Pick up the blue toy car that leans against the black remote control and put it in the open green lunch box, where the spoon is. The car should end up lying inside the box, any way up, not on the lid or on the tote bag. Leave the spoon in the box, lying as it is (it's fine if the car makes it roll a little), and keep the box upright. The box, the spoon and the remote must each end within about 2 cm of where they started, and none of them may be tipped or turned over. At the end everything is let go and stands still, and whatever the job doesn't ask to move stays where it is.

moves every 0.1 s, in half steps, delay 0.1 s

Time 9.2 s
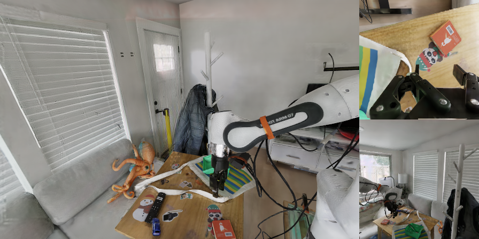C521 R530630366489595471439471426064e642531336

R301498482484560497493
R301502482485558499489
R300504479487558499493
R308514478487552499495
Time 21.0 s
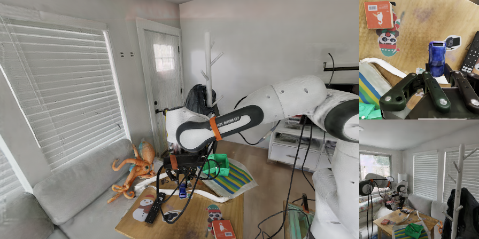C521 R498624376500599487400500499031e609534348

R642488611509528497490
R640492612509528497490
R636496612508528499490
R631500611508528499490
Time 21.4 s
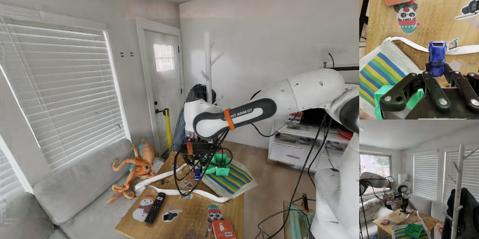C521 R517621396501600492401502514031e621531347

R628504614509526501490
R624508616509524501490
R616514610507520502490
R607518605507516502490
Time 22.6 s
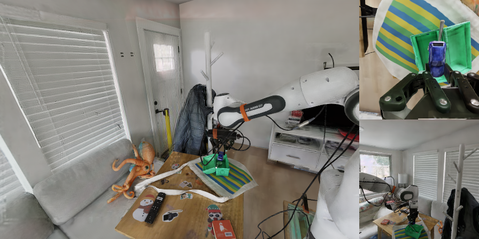C521 R554625433501600500408501538031e632531348

R505506502
R505506502
R505504502
R504502500
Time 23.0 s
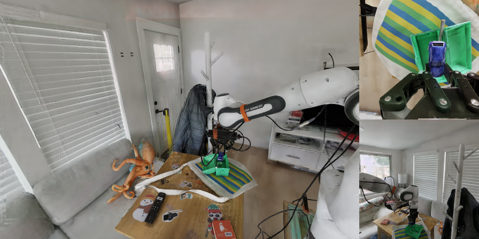C521 R554626433501600500407500537031e632531348

hold
hold
hold
R499498496
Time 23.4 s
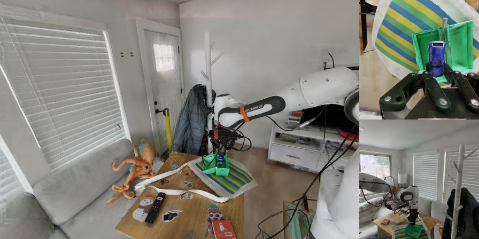C521 R554626434500600500407500536031e633531348

hold
hold
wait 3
R500522500
R502542499
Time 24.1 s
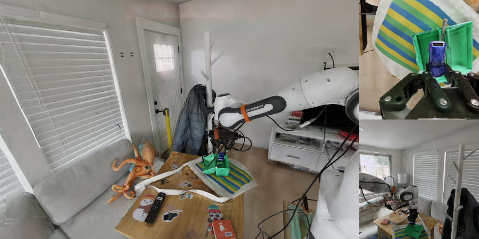C521 R554626433500600500407500536031e633531347

R502562499
R501574502
R499574503
R498568505
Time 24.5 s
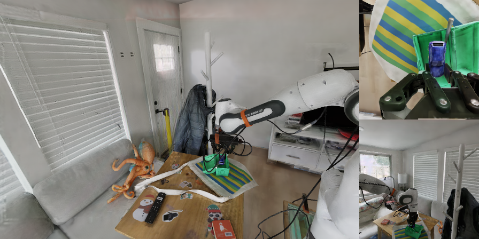C521 R555633433500600501407500536031e632531348

R496554506
R496542506
R494526507
R493516505
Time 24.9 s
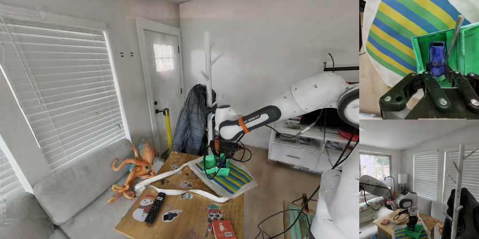C521 R555641433501600501407500536031e630531349

R493508505
R495506504
R495506504
R495506504
R495506504
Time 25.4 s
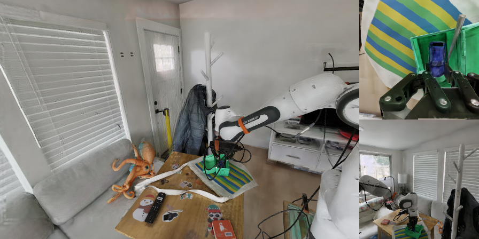C521 R555642433500600501407500536031e629531350

R496504506
R498502505
R497502503
R496500501
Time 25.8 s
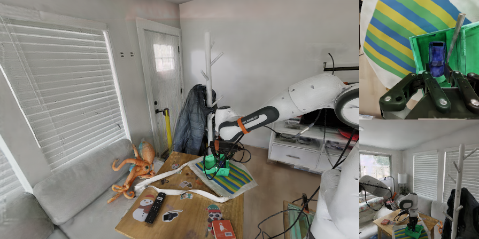C521 R555642433500600500407500536031e629531350

hold
hold
hold
hold
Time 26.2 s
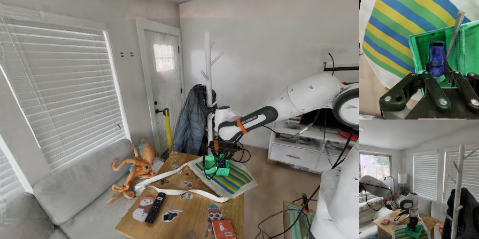C521 R555643434500600500407500536031e628531350

hold
hold
hold
hold
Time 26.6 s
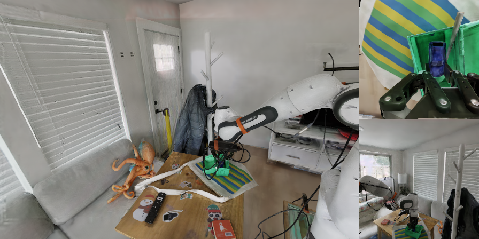C521 R554643434500600500407500536031e628531350

hold
R502500499498502501514
R502500499500502500506
R502500499500500500506
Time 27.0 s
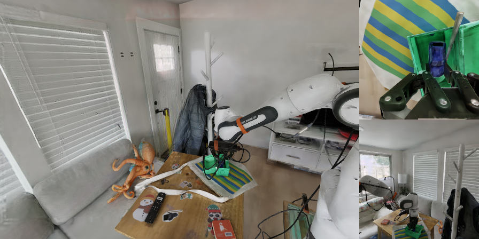C521 R554643434500600500407500536034e628531350

hold
hold
hold
hold
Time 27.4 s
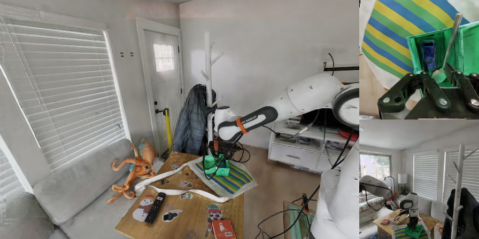C521 R554643433500600500407500536037e628531350

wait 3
R504482499
R504464499
R504430499
R502402499
R502378499
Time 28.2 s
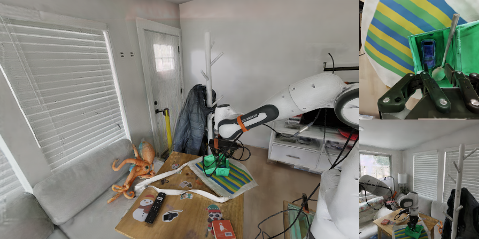C521 R554638433500600500407500536037e629531350

R504368499
R504382499501500497540
R504400499501500497540
R503438501502500495540
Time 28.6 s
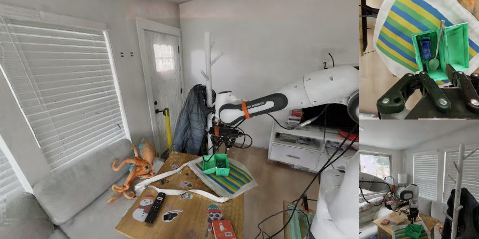C521 R554621433498600499407499536045e634530347

R503470501502500495538
R501490502502500495529
R503498503502502495520
R503498503502502495511
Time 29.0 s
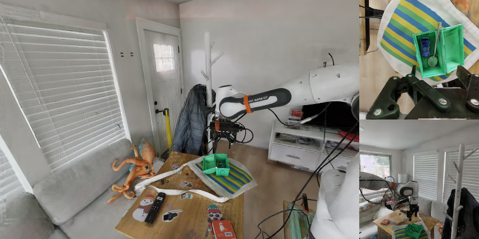C521 R554615433498600499407499536081e635530346

R501498504
R501498504
R500498504
R500498504
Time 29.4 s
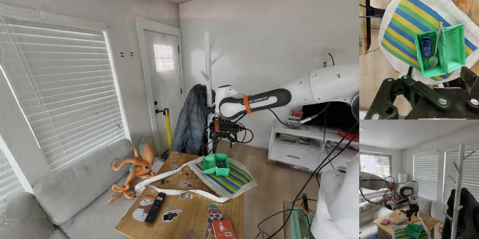C521 R555615433500600499407500536088e635530346

R500500504
R501500504
hold
hold
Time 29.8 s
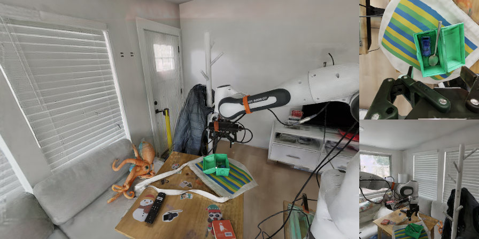C521 R554615433500600500407500536088e634530346

hold
hold
hold
hold
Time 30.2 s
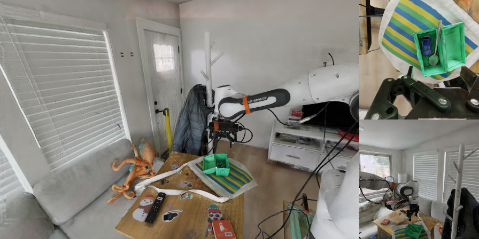C521 R555615433500600500407501537088e634530346

hold
hold
hold
hold
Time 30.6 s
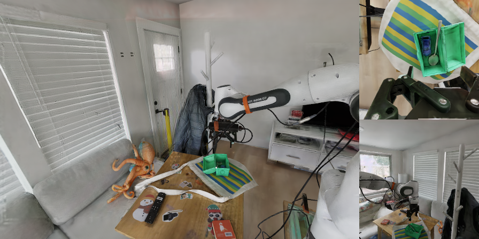C521 R555615433500600500407501537088e634530346

hold
hold
hold
hold
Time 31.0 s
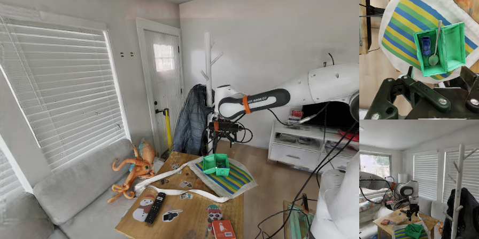C521 R555615433500600500407501537088e634530346

hold
hold
hold
hold
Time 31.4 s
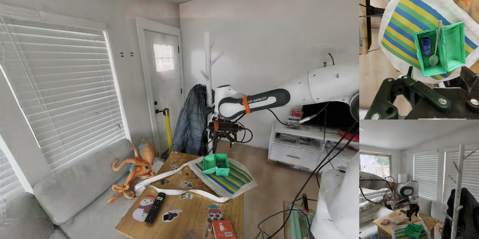C521 R555615433500600500407501537088e634530346

done
